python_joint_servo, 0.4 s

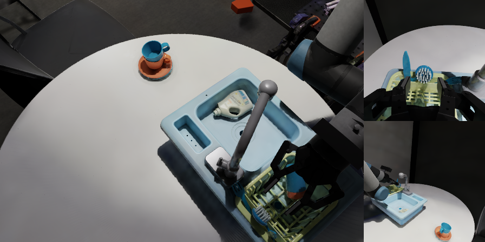R joints -172 -53 113 -205 -98 5, 689 193 155, 83 -3 -56, -3 -100 0, 44. Camera 925 178 753, -30 -34 -89, -75 67 0
arm.servo_j([-3.010, -0.930, 1.976, -3.581, -1.707, 0.095])
arm.gripper.move(0.044)

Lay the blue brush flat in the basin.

arm.servo_j([-3.013, -0.916, 1.961, -3.588, -1.707, 0.094])
